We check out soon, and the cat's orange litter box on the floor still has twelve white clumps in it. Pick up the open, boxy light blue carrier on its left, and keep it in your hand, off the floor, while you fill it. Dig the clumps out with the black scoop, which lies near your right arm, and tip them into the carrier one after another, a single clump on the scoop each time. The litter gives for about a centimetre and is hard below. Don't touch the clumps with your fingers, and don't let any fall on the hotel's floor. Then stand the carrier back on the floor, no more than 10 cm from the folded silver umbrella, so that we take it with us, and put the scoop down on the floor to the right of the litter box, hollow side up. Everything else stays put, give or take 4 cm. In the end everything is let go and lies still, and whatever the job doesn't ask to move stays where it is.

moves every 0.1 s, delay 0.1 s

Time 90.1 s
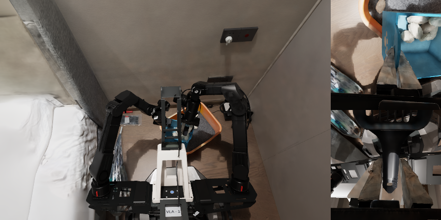C563 R524739339484589457596504472023 L495780367525596512594480471003

R502504495503500498490 L462500499
R503505495503500498490 L460501499
R503505495503500498490 L460501499
R503506496503500498490 L460501499
R503506496503500498490 L460501498
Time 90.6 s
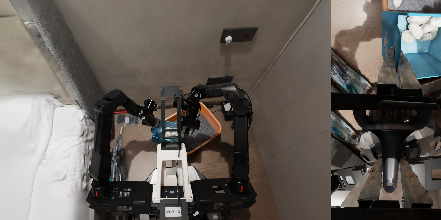C563 R525742337488592462596501473023 L478780367525596512593479471003

R503512497503497498490 L464501498
R502517497502495499490 L468501498
R502526499501492499490 L477501498
R503532501501490499490 L484501498
R504536502501489498490 L489501498
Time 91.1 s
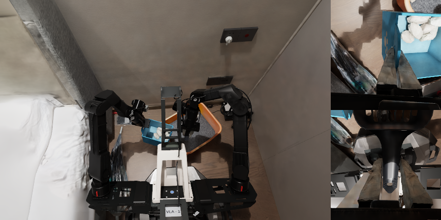C563 R526750337492594466599503484023 L465780366525596512594480471003

R505537502501489498490 L490501497
R505538502501489498490 L489501498
R505538503501489498490 L490500498
R505539504501488499490 L490501498
R505539504500488499490 L490501498
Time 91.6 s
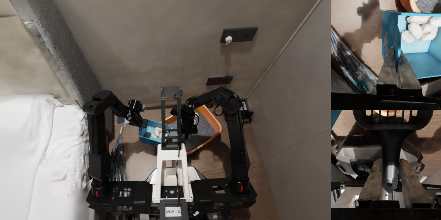C563 R527767339499595468600503507023 L462780366525596512594480471003

R506538504500489498490 L489501497
R506538505501488498490 L489501497
R505538506501488499490 L490501498
R505539506501489499490 L490501498
R505539507501489498490 L490501497
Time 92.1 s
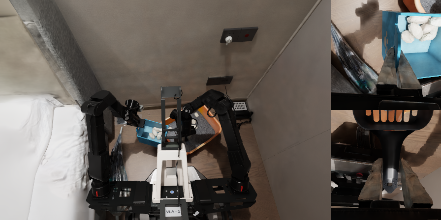C563 R529785342507596472595502530023 L458780366525596512594480471003

R504538508501488499490 L490501497
R504539509501488499490 L490501497
R504539509501489499490 L490501497
R503536509500490499490 L490501497
R503531507500492499490 L491501497
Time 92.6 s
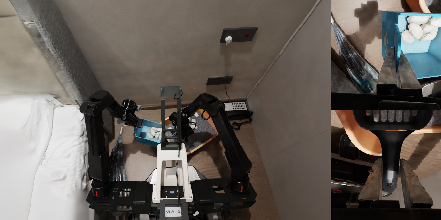C563 R530802348513596476586501551023 L455780367525596513594480471003

R503526506501494499490 L492501497
R502515503500497499490 L495501497
R501512503500497500490 L496501497
R501513504500496500490 L495501497
R502513504501497500490 L495501497
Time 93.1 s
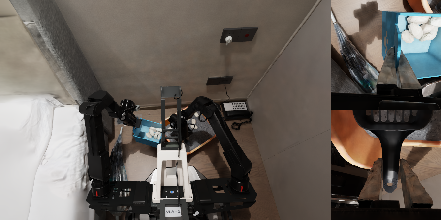C563 R530810350515596478581500558023 L453780367525596513594480471003

R502511503501498500490 L495501497
R502509502500498499490 L496501496
R501509503500498499490 L496501496
R501509503500498500490 L496501496
R502509501500497500490 L496501497
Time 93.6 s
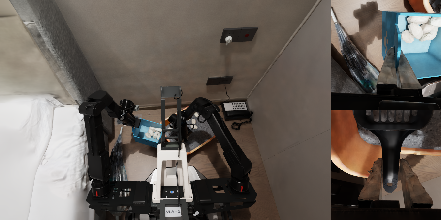C563 R530814352516597480579500562023 L452780367525596513594480472003

R502506501 L496501497
R501503501 L497501496
L497501496
L498501497
L498501497
L498501497
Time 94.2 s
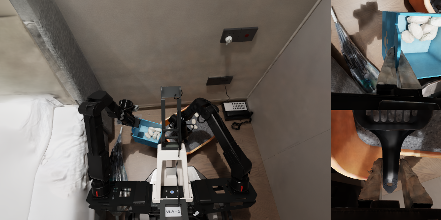C563 R530815352517597480578499563023 L452780367525596513594480472003

L499500498
hold
hold
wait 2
R499509501
R498517503
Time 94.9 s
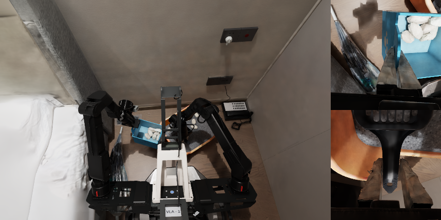C563 R530816352517597481578499563023 L451780366525596512594480472003

R498522503
R498523502
R493516507
R488508512
R485504516
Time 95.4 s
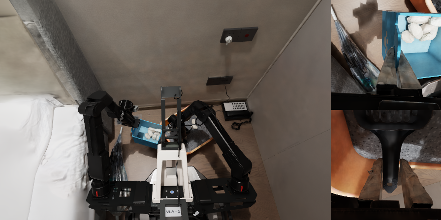C563 R528824357517597481578499563023 L451780366524596512594480472003

R484504517501500501490
R485505516502500502490
R485505514
R493499501506501505490
R500494490511502509490
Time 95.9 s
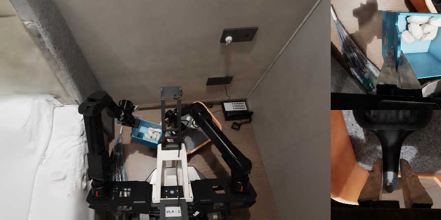C563 R522826365514598486579498562023 L451780366525596512594480472003

R507474478509507508490
R509456475507512506490
R506444474505516504490
R504440475504518502490
R502440476503518502490
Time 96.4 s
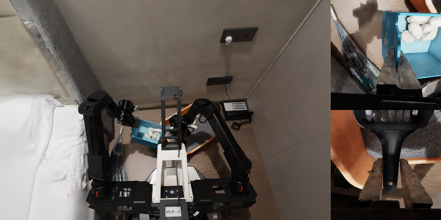C563 R526810351506600494591497542023 L451780366525596512594480472003

R502440476502518502490
R501441477502518502490
R501441478502517502490
R501442479502517502490
R501442481502518502490
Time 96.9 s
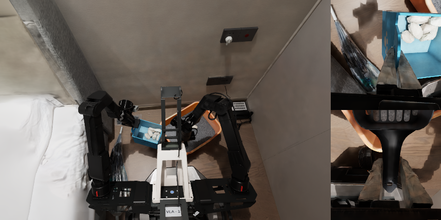C563 R528783340504600495600497507023 L451780366525596512594480472003

R501443483502518502490
R502443484502517503490
R502443485502516503490
R502443487502516503490
R499464493501508503490
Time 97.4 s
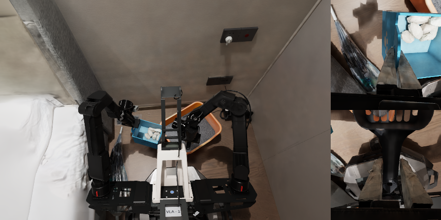C563 R531757331502600497596497472023 L451780366525596512594480472003

R498485498
R499497500
hold
hold
R498497500499500501490 L514500500
R495494501497500502490 L528500500
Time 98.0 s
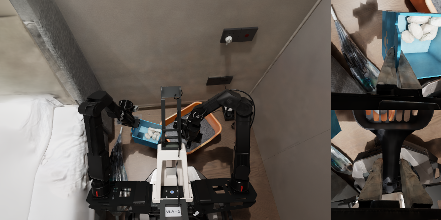C563 R530753331500600497596500471023 L452780366524596512594480472003

R493493502496500503490 L538501500
R492494503496500503490 L539501502
R493494503496500502490 L538500503
R494494503496500502490 L538500503
R494495503496500502490 L539500503
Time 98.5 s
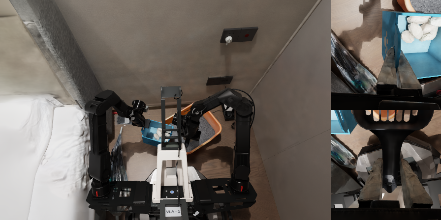C563 R526750332495599490596502471023 L470780366524596511594480472003

R494495504496500502490 L539500503
R493495504496500502490 L539500503
R493495504496500502490 L539500503
R494495503495500502490 L539500503
R494495503495500502490 L539499504
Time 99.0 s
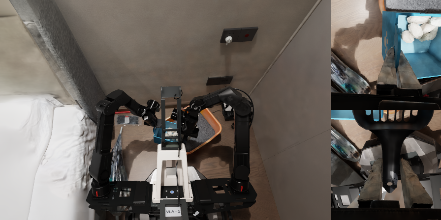C563 R523747333491598483596504472023 L488780366524597511594480471003

R495497504495500503490 L536499504
R495498503495500503490 L533499504
R499503503492500504490 L527499504
R500507502489500505490 L522499504
R505515503487501506490 L514499504
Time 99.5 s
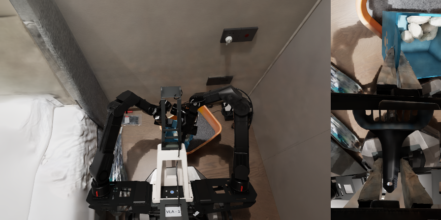C563 R521747334485594469596506474023 L501781367524596511593480471003

R507520504485500507490 L509499504
R510520506483501506490 L505499503
R510518509483501505490 L503498503
R509513512483500505490 L502498503
R508507513482500504490 L502498503
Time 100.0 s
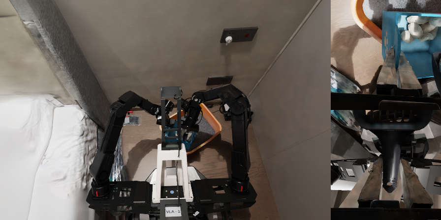C563 R524753336473578443596513474023 L503781367524596511593480471003

R507505516481500503490 L502498504
R506505516481499503490 L502498504
R504503511489500501490 L502499503
R501498504497501498490 L502499501
R498483497506501495490 L502499501
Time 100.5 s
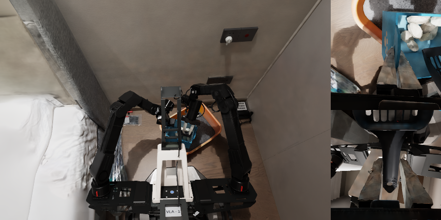C563 R526754341472562427595511472023 L503780367524596511594480471003

R494472496514501494490
R492465495518501495490 L499500501
R492464496518501495490 L497500501
R498471495516500496490 L491500500
R503479494513499497490 L485500499
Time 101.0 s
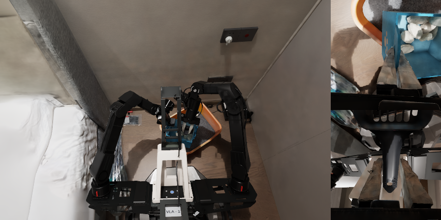C563 R524741340481583448596504472023 L503780368525596512594480471003

R513490493510500496490 L477500500
R519497492508500496490 L472500500
R526504492507500496490 L466500499
R528508493506500497490 L463501499
R526514496505500497490 L468501498
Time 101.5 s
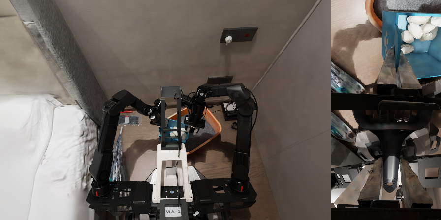C563 R534741337488591460596501473023 L490780367525596512593479471003

R523519498504500497490 L474501499
R518525501503499497490 L486500498
R514530502502497498490 L493500499
R511534504501497498490 L497500499
R510536503501497498490 L498501499
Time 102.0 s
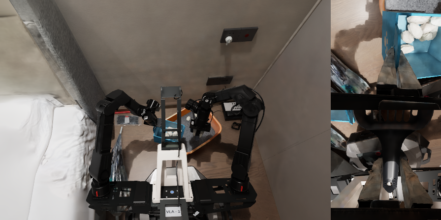C563 R541753338491594466598502478023 L484780367524596512594480471003

R509538503500497498490 L498501498
R509537502500497498490 L498501498
R509538503500497498490 L498500499
R509537502500497499490
R509538502500497498490
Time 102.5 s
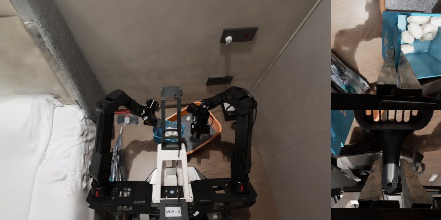C563 R544771341494595469599502486023 L484780367524596512594480472003

R510537502500497498490
R510538502500496498490
R510538501499496499490
R509538501499497499490
R509538501500497498490
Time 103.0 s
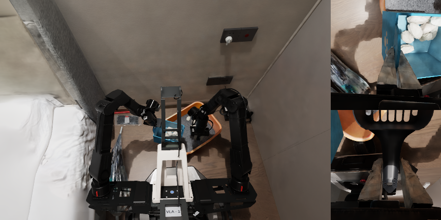C563 R548788344497595470600501494023 L484780367524596512594480472003

R509538501500496498490
R510538501500496499490
R510535501500497499490
R508530502500498499490
R505525501500498499490
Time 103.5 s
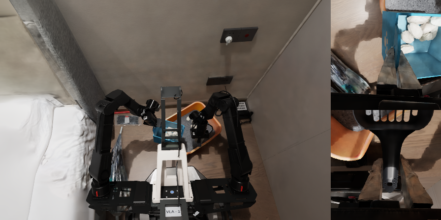C563 R552804346500596472600500501023 L484780367524596512594480472003

R503515500
R503512500
R503512501500499500490
R503512503
R503511500
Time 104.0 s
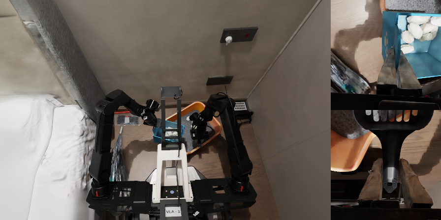C563 R553811347502596473600499503023 L484780367524596512594480472003

R502509500500499500490
R502509501
R502508501
R502508501
R501505500
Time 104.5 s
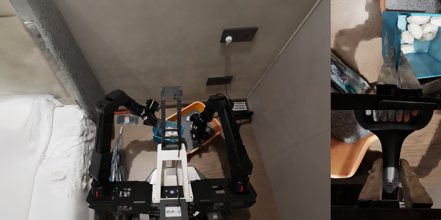C563 R554814347502596473600499505023 L484780367524596512594480472003

R501503500
hold
hold
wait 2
R500509502
R500517503
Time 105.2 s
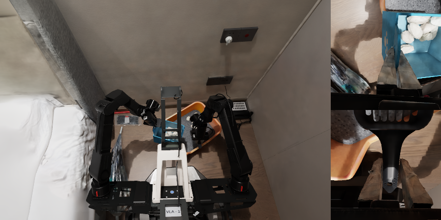C563 R554816348502596473600500504023 L484780367524596512594480472003

R500522504
R501523503499499500490
R500516510
R501508517
R501504521501500499490
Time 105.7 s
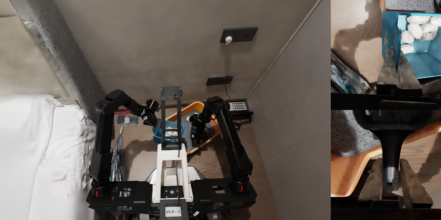C563 R553824352501596472600500506023 L484780367524596512594480472003

R501503523
R501503521502500500490
R501504521503500500490
R502503513
R501501503
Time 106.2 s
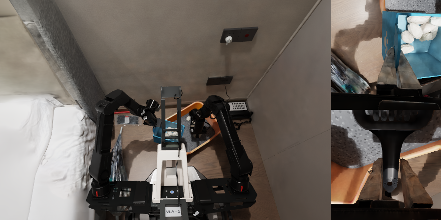C563 R553825363501597478600500505023 L484780367524596512594480472003

R501496494506500499490
R501491490513500499490
R501474488510500500490
R498458494507500501490
R495445500506502501490
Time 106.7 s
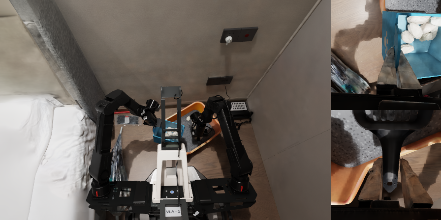C563 R554819358502599488600498506023 L484780367524596512594480472003

R493439499504503501490
R490438492503504501490
R488440487503505500490
R484442480503506501490
R482444476503507502490
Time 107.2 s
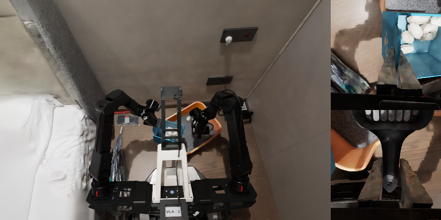C563 R550792352502600492600497495023 L484780367524596512594480472003

R481444473502507502490
R481445473502507502490
R480446474503507502490
R480446473503507502490
R480446472502506502490
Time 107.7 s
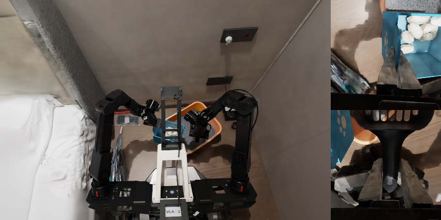C563 R543767338503600494597496477023 L484780367524596512594480472003

R479446473502506503490
R485467484502501503490
R492487494501497503490
R498497500
hold
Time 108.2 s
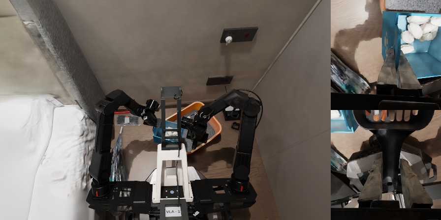C563 R538754331500600496596499471023 L484780367524596512594480472003

hold
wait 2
R488493503496500503490 L515500500
R475487506491499505490 L529500500
R468485509490500507490 L539500501
R468487509489500506490 L539499501
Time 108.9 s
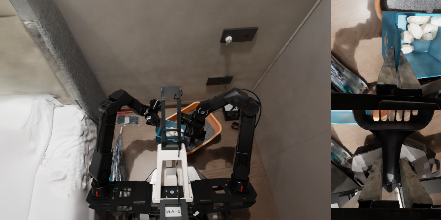C563 R530749333493599487596503471023 L492780367524596511594480471003

R475493506488500506490 L532499502
R480498505487500507490 L527499501
R491506503485499507490 L519499501
R498512502484500507490 L514499501
R505517503484501507490 L508499501
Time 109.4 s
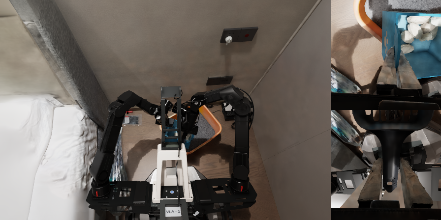C563 R522748333481590461596509474023 L502781367524596511594480471003

R508519504483500507490 L505499502
R509514508483501505490 L503499501
R509510511482500504490 L502499501
R507506514481499505490 L502499501
R507505517481500504490 L502499501
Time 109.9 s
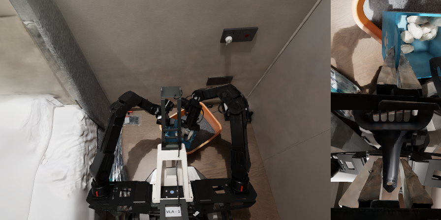C563 R524751336472571435595514473023 L503781368524596511594480471003

R505504514486500502490 L502499501
R504503510491501500490 L502499501
R499491503500501497490 L502499501
R496482499509501494490
R493471498516501495490 L500500500
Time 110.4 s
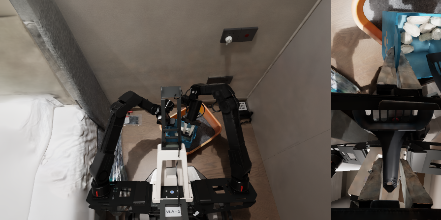C563 R526750340475566430596507472023 L503781368524596512594480471003

R492467498518501495490 L499500500
R494471498517501496490 L494500500
R495476497515500496490 L489500500
R500485495511500496490 L480500500
R503492494508499498490 L475500501
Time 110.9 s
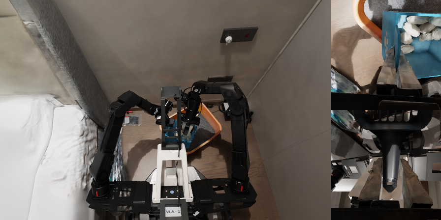C563 R524739339482586452596504472023 L500781367525596512593479471003

R509500494506500497490 L468500500
R511504494504500497490 L464500500
R513507494504500497490 L460500500
R513508494504501497490 L459500500
R512511497503501497490 L464501499
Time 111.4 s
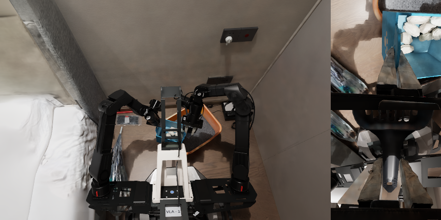C563 R529741337487591460596501472023 L484780367525596512593479471003

R511515500503500498490 L469501499
R510523505503500498490 L481501499
R510528507 L489501499
R509532510502501498490 L496501499
R509535511 L497500499
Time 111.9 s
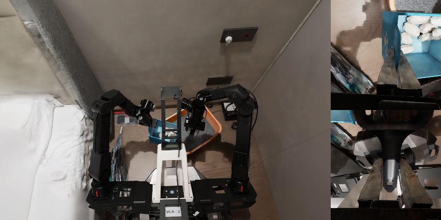C563 R533752340489593465596502473023 L477780367525596512594480471003

R509537511 L497501499
R509537511500501498490 L497501499
R509537511501501498490 L497501499
R508537510 L498500499
R509538510500501498490
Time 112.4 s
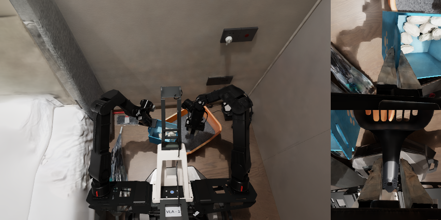C563 R536768346489594468596502473023 L476780367524596512594480471003

R509538510
R509538509500501498490
R509538510501501498490
R508537510
R508537510500500499490
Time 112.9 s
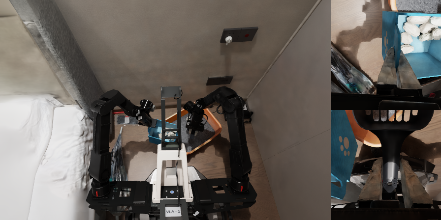C563 R540785352491595470596501474023 L476780367524596512594480471003

R508535510
R507531508500501499490
R506525506
R503515503
R503512502500500500490
